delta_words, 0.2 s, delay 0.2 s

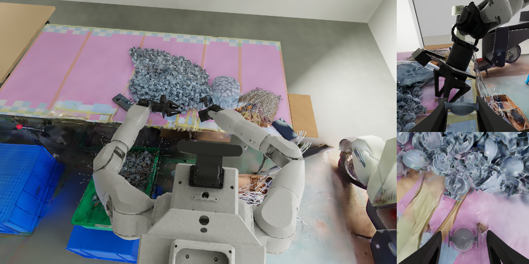R 62 1205 888, -27 83 50, 91 4 42, 50. L -82 1099 846, 99 0 -14, -14 8 -99, 31. Camera 1214, 2 84 54, 100 -2 0

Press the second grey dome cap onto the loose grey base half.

R down 1 away 2 tipaway 0 open 1 L right 0 close 31
